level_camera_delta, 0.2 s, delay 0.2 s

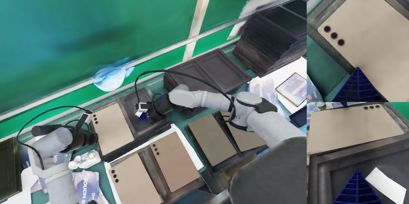R -78 769 283, -74 65 -19, -21 5 98, 0. L -297 757 197, 18 90 40, 95 -6 -30, 0. Camera 868, 0 89 45, 100 0 0

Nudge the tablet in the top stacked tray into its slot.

R510515496500499497500 L535461481498494501500
